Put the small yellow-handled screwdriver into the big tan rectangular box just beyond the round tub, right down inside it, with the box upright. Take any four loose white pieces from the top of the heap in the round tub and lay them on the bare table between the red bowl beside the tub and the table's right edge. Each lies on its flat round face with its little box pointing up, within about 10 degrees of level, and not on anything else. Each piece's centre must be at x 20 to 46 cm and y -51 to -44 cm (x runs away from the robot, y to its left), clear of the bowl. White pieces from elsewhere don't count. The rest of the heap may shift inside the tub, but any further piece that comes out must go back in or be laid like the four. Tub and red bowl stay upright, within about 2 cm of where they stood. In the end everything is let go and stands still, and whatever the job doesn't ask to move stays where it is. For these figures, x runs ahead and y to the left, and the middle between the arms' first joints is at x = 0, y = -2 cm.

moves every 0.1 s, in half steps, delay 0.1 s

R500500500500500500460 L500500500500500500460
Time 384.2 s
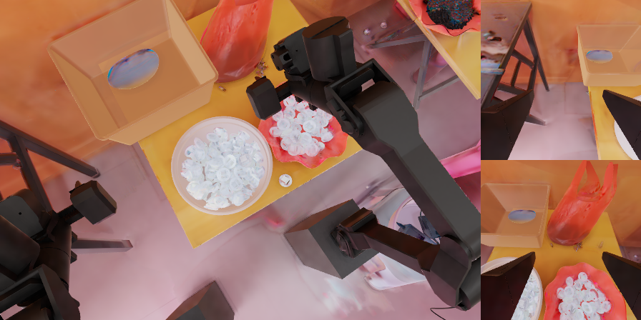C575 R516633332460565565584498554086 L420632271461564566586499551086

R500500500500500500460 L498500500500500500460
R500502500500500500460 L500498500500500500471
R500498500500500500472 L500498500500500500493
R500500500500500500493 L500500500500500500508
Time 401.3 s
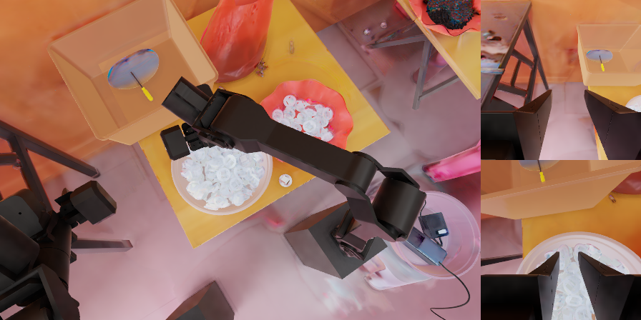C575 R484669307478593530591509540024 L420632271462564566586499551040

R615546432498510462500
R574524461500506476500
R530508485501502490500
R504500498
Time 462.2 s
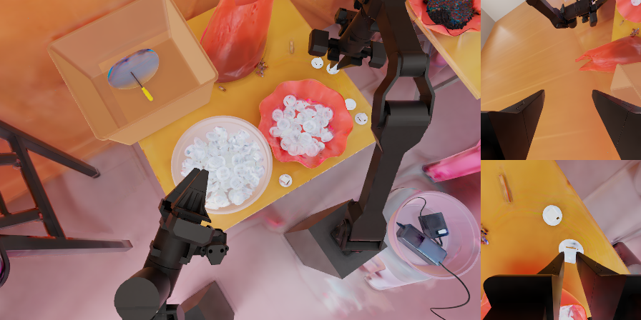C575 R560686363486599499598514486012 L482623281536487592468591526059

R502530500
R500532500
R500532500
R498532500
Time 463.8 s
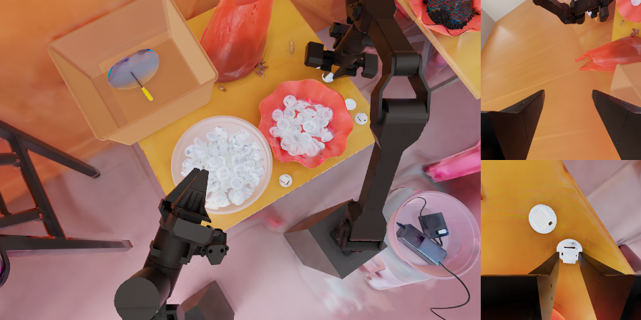C575 R560697363486599499598514486024 L482623281536487592468591526059

hold
R500486500
R500476498
R500468500
R500470500
R500472500502500500505
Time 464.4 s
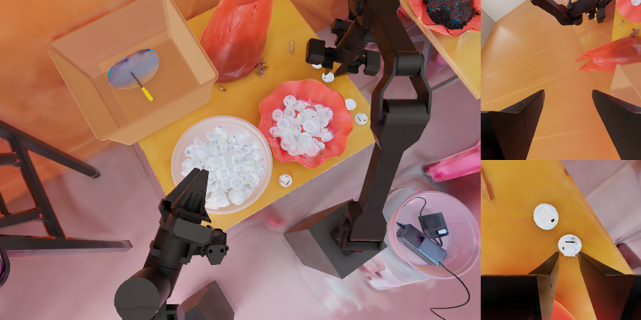C575 R560692363486599498598514486024 L482623281536487592468591526059

R498470498500500500505
R498468500
R500468500
R500472500
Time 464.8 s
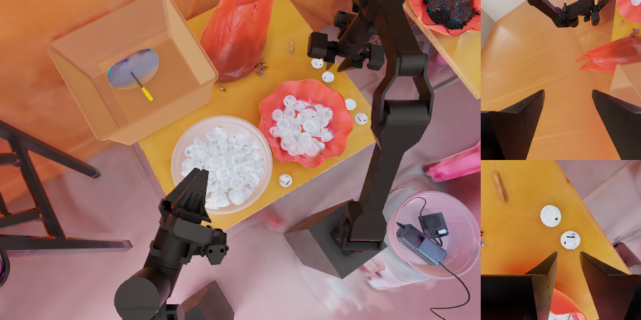C575 R560686363486599498598514486028 L482623281536487592468591526059

R500476500
R500476498500500500513
R500472500500500500513
R500468500502500500507
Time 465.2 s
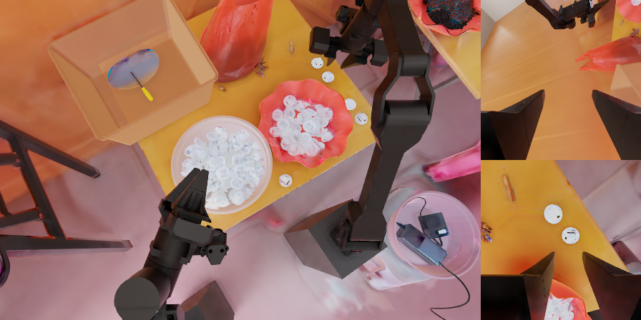C575 R560681363486599498598514486039 L482623281536487592468591526059

R500472498
R500484500
R500494502
hold
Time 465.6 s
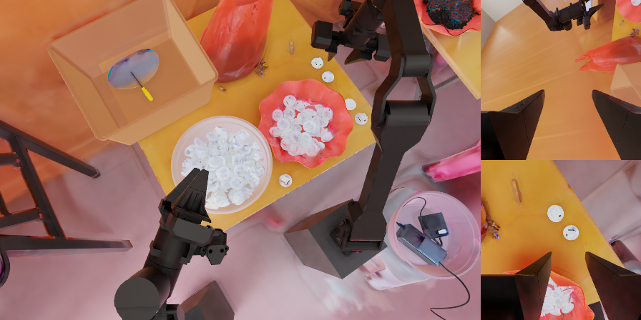C575 R560677363486599499598514486042 L482623281536487592468591526059

hold
hold
hold
hold
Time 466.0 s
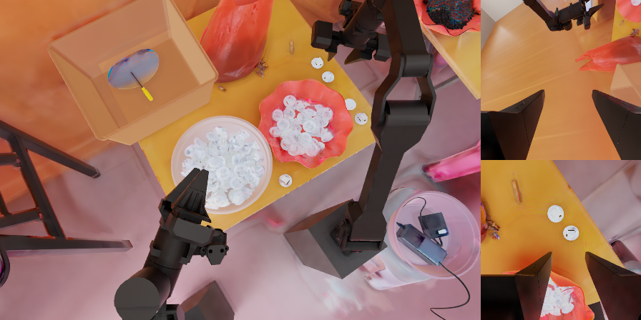C575 R560677363486599499598514486042 L482623281536487592468591526059

hold
hold
hold
hold
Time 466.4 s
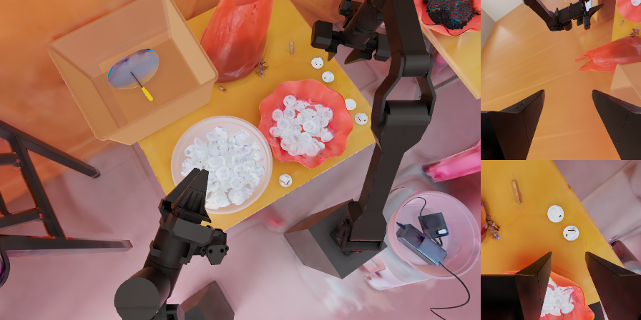C575 R560677363486599499598514486042 L482623281536487592468591526059

hold
hold
hold
hold
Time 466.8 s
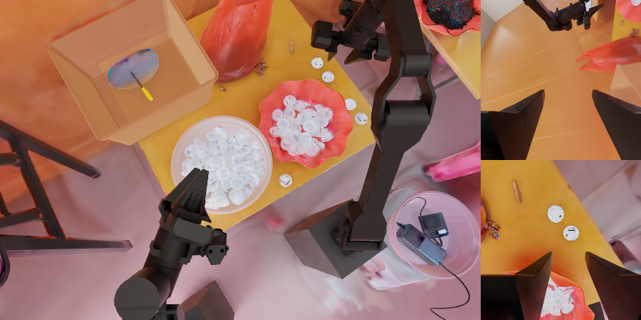C575 R560677363486599499598514486042 L482623281536487592468591526059

done
